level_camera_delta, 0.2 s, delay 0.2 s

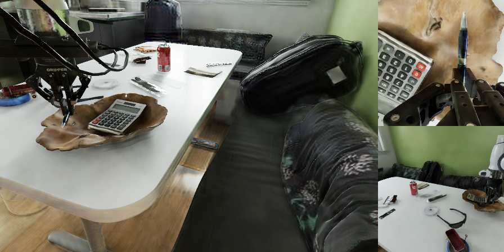R -284 248 479, -1 100 -2, -97 -1 -25, 12. Camera 328, 2 51 86, 100 -4 0

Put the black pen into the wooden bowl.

R510508501499497499488
